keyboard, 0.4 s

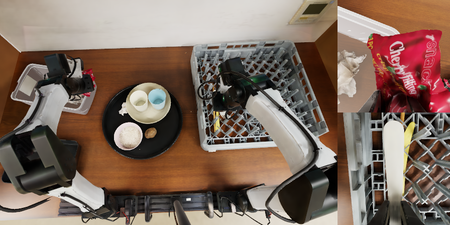R 197 626 278, 1 97 25, 100 -2 3, 12. L -344 661 387, -6 84 53, 98 -6 20, 25. Camera 794, 0 93 37, 100 0 0

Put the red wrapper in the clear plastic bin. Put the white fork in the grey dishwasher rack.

R> d43 f4 w3 k3 e1 x12 L> a27 r8 w4 q9 x7
